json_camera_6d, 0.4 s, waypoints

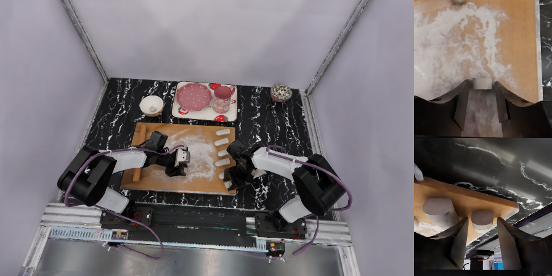R 94 197 936, -15 56 82, 36 80 -48, 42. L -97 138 958, 81 34 48, -4 85 -52, 39. Camera 934, 2 -51 -86
{"right": {"position": [0.094, 0.197, 0.936], "rotation": [0.919, -0.226, 0.323, 0.364, 0.800, -0.478], "gripper": 0.042}, "left": {"position": [-0.097, 0.138, 0.958], "rotation": [0.587, -0.401, -0.703, -0.043, 0.852, -0.522], "gripper": 0.039}}

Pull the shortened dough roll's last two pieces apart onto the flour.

{"right": {"position": [0.106, 0.188, 0.930], "rotation": [0.911, -0.249, 0.328, 0.386, 0.795, -0.468], "gripper": 0.045}, "left": {"position": [-0.094, 0.127, 0.936], "rotation": [0.589, -0.408, -0.697, -0.030, 0.851, -0.524], "gripper": 0.040}}
